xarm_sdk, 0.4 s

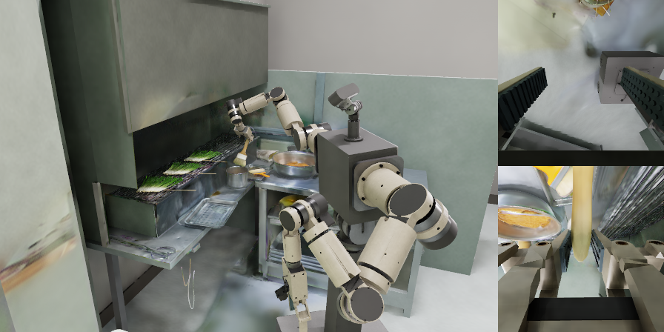R 259 -933 277, -35 -74 -58, 84 -52 17, 22. L 396 449 167, -11 0 -99, 0 -100 0, 76. Base. Head -50 45. Camera 686 1216 906, -19 -92 -34, -98 20 0
right.set_servo_cartesian([259.5, -932.6, 276.8, 164.0, 53.2, 45.0])
right.set_gripper_position(248)
left.set_servo_cartesian([396.0, 448.9, 166.7, -179.7, 6.5, 0.0])
left.set_gripper_position(850)
base.move(0.0, 0.0, 0.0)
head.move(-50.0, 44.9)

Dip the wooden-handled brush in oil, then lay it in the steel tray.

right.set_servo_cartesian([238.0, -912.6, 303.6, 165.6, 47.0, 44.6])
right.set_gripper_position(0)
left.set_servo_cartesian([396.4, 448.5, 167.0, -179.7, 6.5, 0.0])
base.move(0.0, 0.0, -0.2)
head.move(-49.9, 45.0)
